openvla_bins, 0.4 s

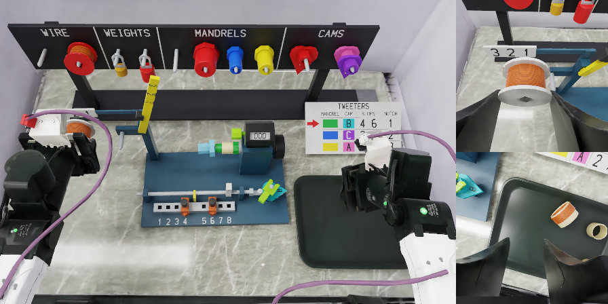R 283 87 819, -20 -20 96, 96 -25 15, 47. L -321 -24 760, -3 -74 67, 100 -1 3, 66. Camera 951, 3 -46 -89

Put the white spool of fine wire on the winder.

128 128 128 128 128 128 135 162 176 190 133 132 129 73
